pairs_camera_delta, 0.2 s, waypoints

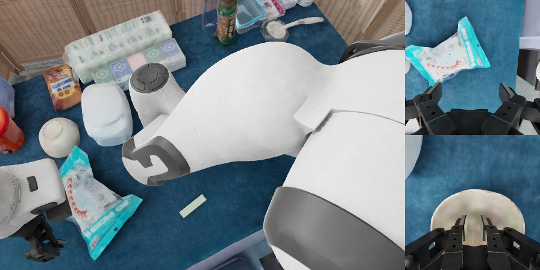R -90 23 847, 1 38 93, 90 -40 16, 22. L -275 157 574, 0 38 92, 42 84 -35, 82. Camera 836, 0 -38 -92

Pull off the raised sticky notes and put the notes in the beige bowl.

R: position x=+1 y=-19 z=-50 rotation rx=-0.6 ry=-0.5 rz=+0.7 grip=-1 | L: position x=+0 y=-1 z=+0 rotation rx=+0.1 ry=+0.1 rz=-0.5
